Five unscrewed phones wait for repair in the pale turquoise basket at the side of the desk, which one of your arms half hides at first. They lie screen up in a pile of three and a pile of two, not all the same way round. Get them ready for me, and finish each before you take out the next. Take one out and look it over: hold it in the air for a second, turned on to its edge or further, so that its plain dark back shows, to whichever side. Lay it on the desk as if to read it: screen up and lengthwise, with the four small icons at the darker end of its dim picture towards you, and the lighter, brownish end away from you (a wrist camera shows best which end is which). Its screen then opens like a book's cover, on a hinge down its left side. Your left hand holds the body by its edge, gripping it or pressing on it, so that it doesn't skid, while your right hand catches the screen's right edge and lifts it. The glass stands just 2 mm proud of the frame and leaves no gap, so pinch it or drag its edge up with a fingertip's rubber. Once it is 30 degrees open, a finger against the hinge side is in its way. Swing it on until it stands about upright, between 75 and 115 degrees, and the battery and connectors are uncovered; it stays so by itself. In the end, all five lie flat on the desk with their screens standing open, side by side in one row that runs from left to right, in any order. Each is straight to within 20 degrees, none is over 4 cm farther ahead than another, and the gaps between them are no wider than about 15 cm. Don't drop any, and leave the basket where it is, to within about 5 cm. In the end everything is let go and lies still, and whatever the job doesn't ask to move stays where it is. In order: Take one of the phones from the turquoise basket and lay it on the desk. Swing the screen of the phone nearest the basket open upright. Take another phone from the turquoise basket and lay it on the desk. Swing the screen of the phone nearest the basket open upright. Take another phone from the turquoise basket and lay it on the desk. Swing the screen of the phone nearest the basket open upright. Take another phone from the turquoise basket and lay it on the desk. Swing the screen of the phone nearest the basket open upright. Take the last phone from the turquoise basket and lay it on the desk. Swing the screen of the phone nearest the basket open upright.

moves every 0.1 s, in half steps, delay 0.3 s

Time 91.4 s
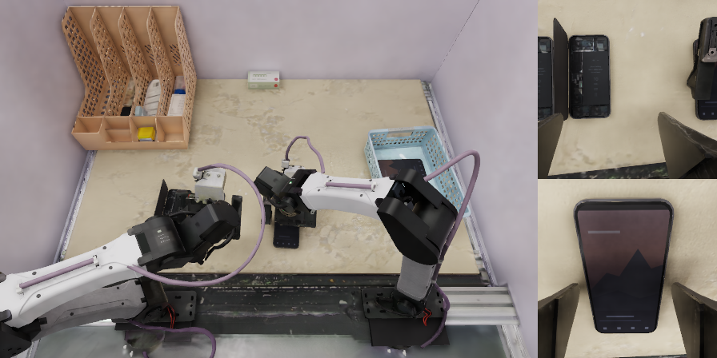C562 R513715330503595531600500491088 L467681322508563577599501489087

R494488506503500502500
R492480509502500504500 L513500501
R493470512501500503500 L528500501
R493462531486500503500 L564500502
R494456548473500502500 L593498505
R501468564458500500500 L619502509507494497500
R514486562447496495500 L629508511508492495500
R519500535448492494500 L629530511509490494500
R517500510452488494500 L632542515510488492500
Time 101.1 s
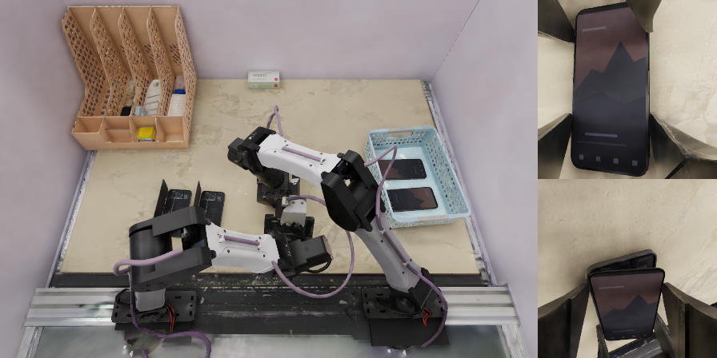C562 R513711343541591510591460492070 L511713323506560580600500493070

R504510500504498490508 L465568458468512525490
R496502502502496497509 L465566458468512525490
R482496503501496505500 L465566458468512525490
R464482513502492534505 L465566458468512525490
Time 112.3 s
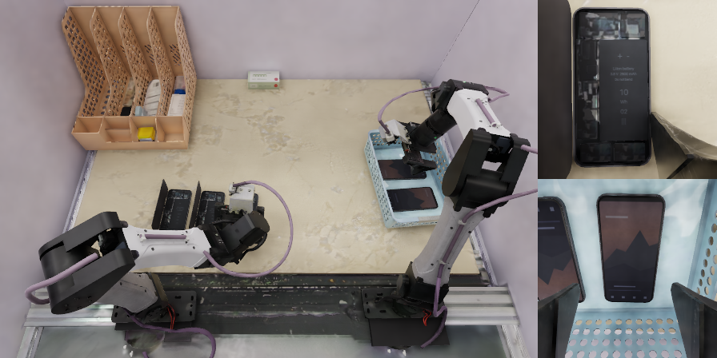C562 R600700372467594496496503600088 L480713329508566575599500489072

L494508491495502504490
L494508491495502504490
L494508491495502504490
L494508491495500504490
L494508491
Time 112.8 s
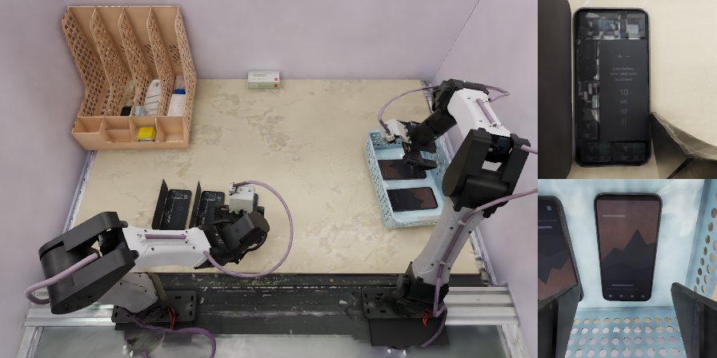C562 R600700372467594497496502600088 L480713329508566575599500489072

R501508503502502501500 L498502496499500502490
R502518504503504499500 L500494500500500500490
R502538501 L501496498
R500554496 L501496498
R499554490 L501496498
R501552491 L503494499500500500517
R500550493 L502492501500500500517
R498554487495504501500 L503492502501500498515
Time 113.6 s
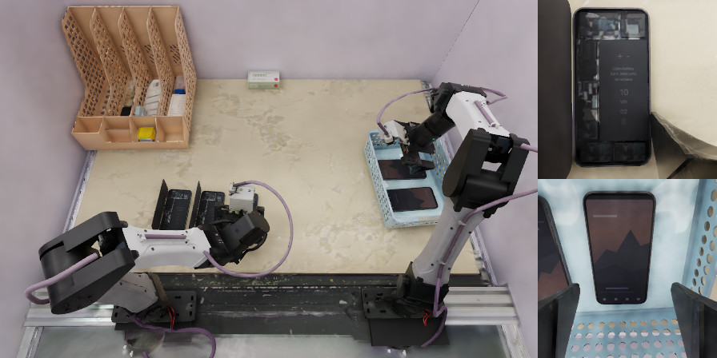C562 R600703373468595500496499600088 L480713329508566575599500489072

R498554485493504503500 L503492502
R498548485493502503500 L504492500
R498546485491502504500 L507486504502498497500
R496544484491502504500 L509482508506498494500
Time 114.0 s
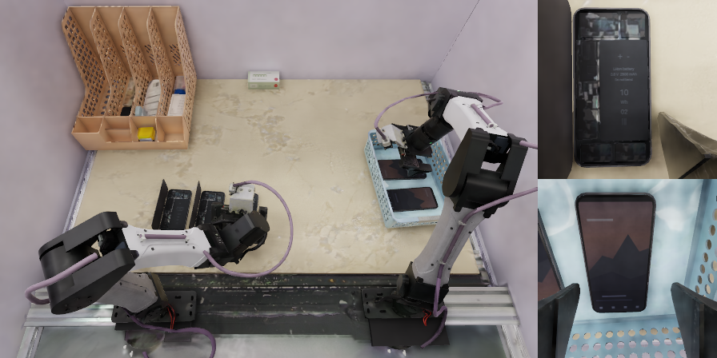C562 R600706374469595502497497600088 L480713329508566575599500489087

R495546481490502505500 L513478510507498493500
R496550476488502504500 L515474514508496491500
R494548475488502504500 L513474513508496491500
R496544476488502504500 L513474513508496491500
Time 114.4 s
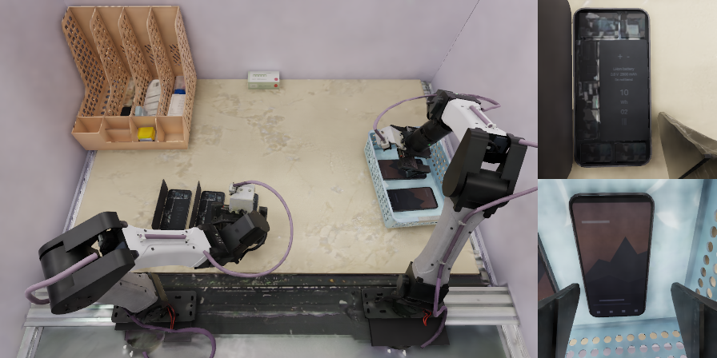C562 R601708375469595503497495600088 L480713329508565575599501489087

R495540478488502504500 L513474513508496491500
R495538478488502504500 L515474514508496491500
R496538476487502506500 L513474513508496491500
R496538476487502506500 L513474513508496491500
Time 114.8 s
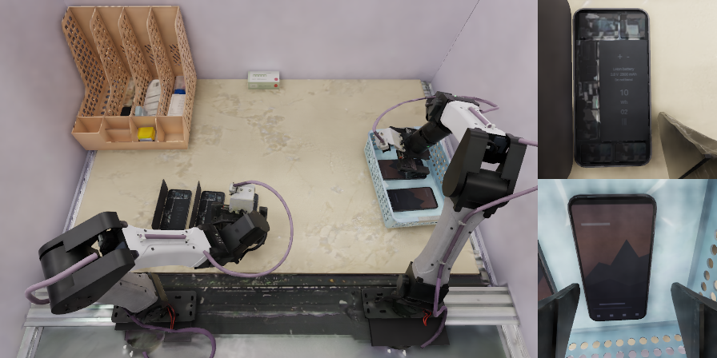C562 R600709375469595503497495600088 L480713329508565575599501489087

R495536478488502504500 L513476513508496491500
R496530484488502504500 L514476511507496493500
R496518491493502503500 L512480512507496493500
R498504499 L508484510506498494500
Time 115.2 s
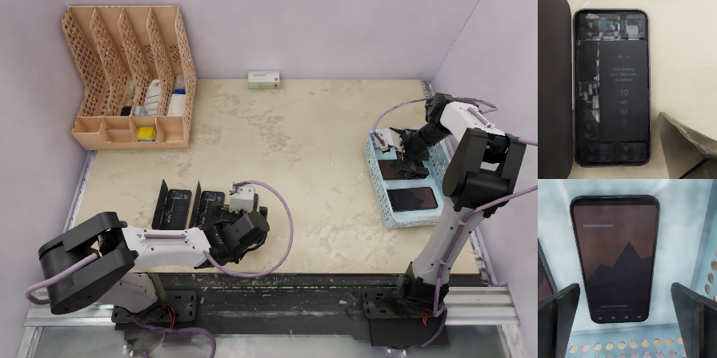C562 R600712373468595501497498600088 L480712329508565575599500489087

L502494504
hold
hold
L498504499
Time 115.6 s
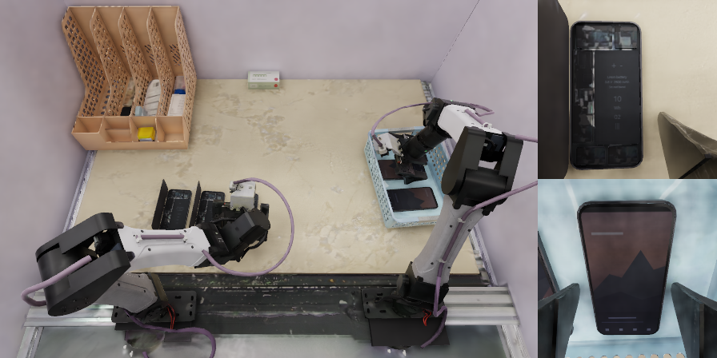C562 R600714372468595499498501600088 L482710330510563577599498489087

L497504498
L498506496
L498506496
L498506496
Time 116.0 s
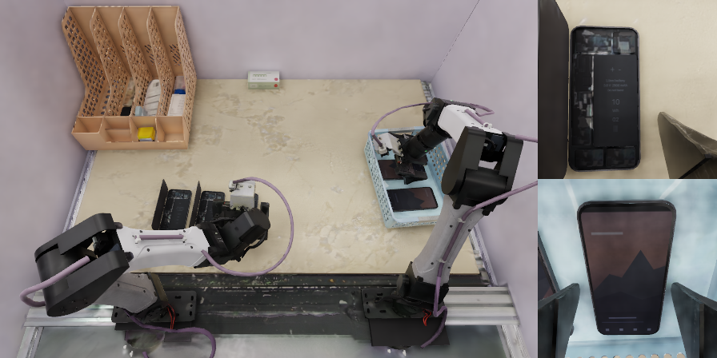C562 R600714372468595499498501600088 L482709331510562578599497490087

L498506496
L498506496
L498506496
L498506496
L497504498
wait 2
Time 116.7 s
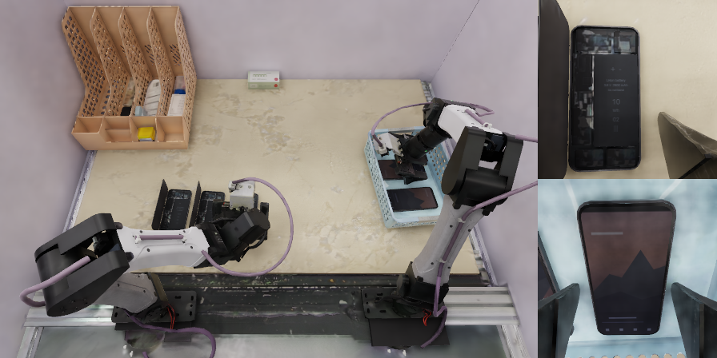C562 R600714372468595499498501600088 L482709330510562578599497490087

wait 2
R500500500500498500460
R498500499500498500460
R500500500500498500460
R502500501500498500460
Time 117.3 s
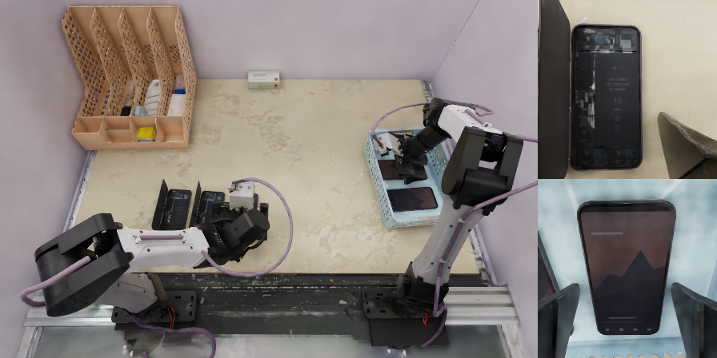C562 R600714372467594499498501600079 L482710330510562578599497490087

R502500501500498500460
R502500501501500498460
R502488501 L503474502500500500500
R502476501 L506446506504498498500
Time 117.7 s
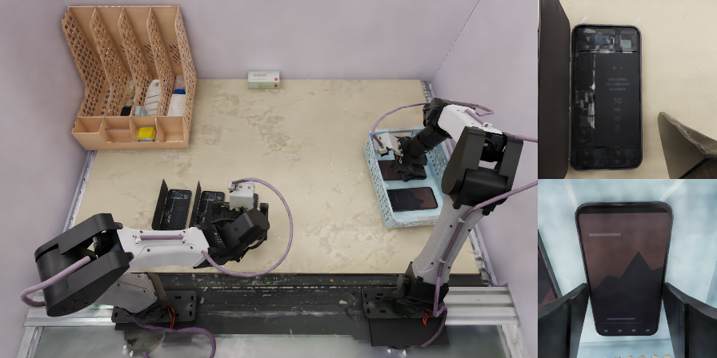C562 R600714372467594498498501600070 L482710330510562578599497490087

R498438485493500500490 L496398502
R494402468486500503490 L489356503504500498500
R493368473489500503490 L451344491501500503500
R496350476493500500490 L410358478494502513500
R497340493505502499490 L377420467488504523500
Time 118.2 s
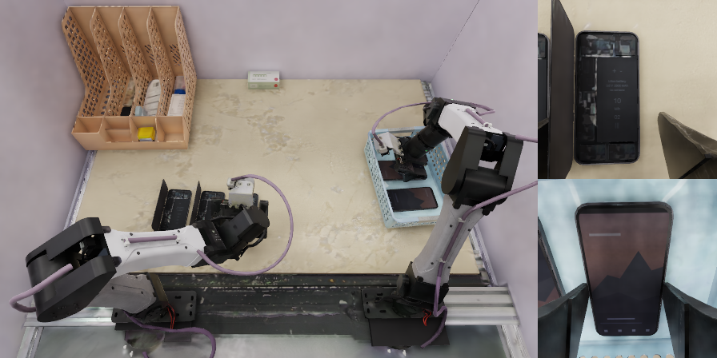C562 R600711371466594496498504600070 L483699331512560579599494490087

R499334506516504496490 L370470460485506528500
R491330530544508489490 L399506462484508526500
R484320546569514483490 L428522468486510522500
R463304550603520476490 L461528476487510518500
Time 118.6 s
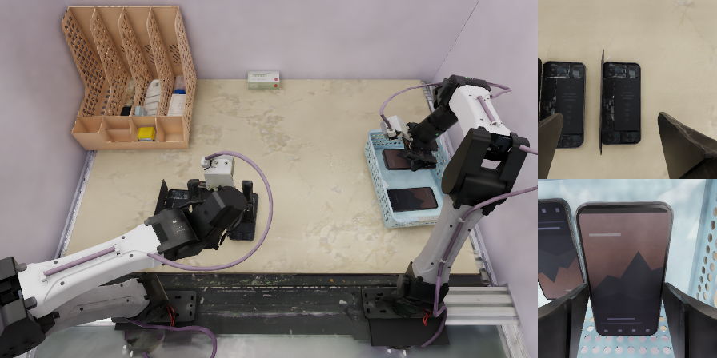C562 R600694373465594495498504600070 L470678330511557581599492492087

R443292559633524471490 L480522483489508514500
R423292549653528469490 L491514488492506509500
R425282557667532468490 L494510491494506506500
R434296554678538473490 L495508492494504506500
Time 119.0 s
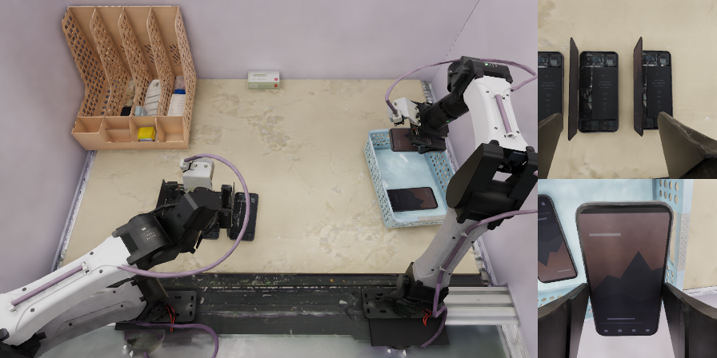C562 R595675374472593525505475597070 L462679327509560579599498490087

R438304544690544477490 L497508493495504504500
R429330517695546483490 L496506495495502504500
R416336488707546488490 L498504496
R407360476700540491490
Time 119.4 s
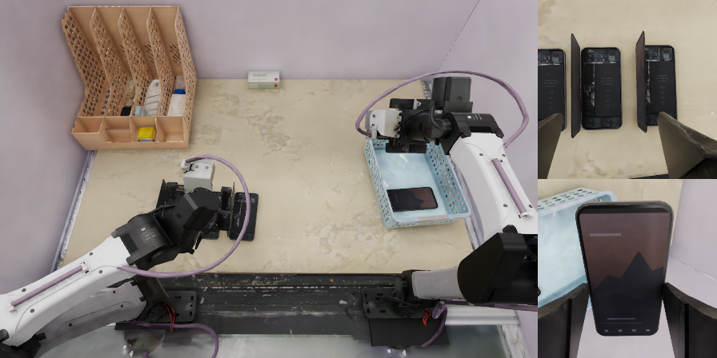C562 R582661375484570570502430571070 L462680327509562578599499489087

R399384462695534492490
R398422456667526492490
R398468456639518491490
R415476443621518494490 L502498504
